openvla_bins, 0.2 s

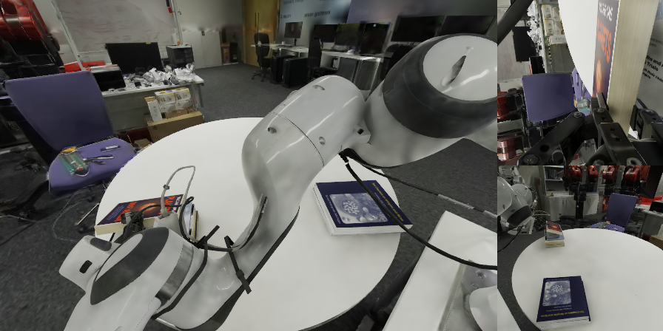R -277 143 512, -34 -23 91, 9 96 28, 25. Camera 562, -3 -80 -60

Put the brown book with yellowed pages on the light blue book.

130 133 133 128 129 128 0
